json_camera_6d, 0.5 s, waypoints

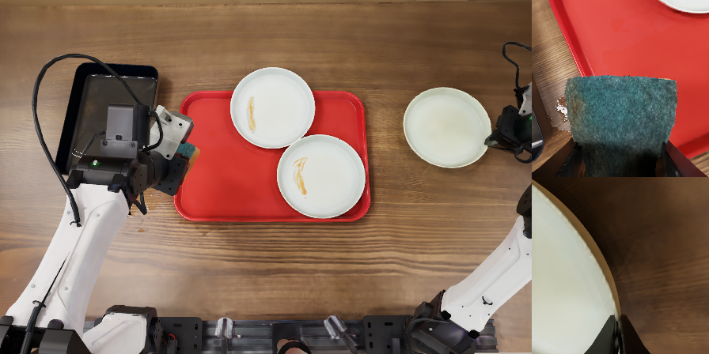R 469 -74 931, -27 16 95, 88 44 18, 3. L -167 -26 819, 19 -12 97, 92 37 -14, 42. Camera 907, -1 -31 -95
{"right": {"position": [0.469, -0.074, 0.931], "rotation": [0.395, -0.882, 0.257, 0.879, 0.444, 0.175], "gripper": 0.003}, "left": {"position": [-0.167, -0.026, 0.819], "rotation": [0.347, -0.921, -0.178, 0.918, 0.373, -0.135], "gripper": 0.042}}

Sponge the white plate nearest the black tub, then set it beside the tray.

{"right": {"position": [0.463, -0.060, 0.946], "rotation": [0.394, -0.870, 0.296, 0.861, 0.462, 0.214], "gripper": 0.000}, "left": {"position": [-0.167, -0.025, 0.820], "rotation": [0.347, -0.921, -0.177, 0.918, 0.372, -0.136], "gripper": 0.000}}
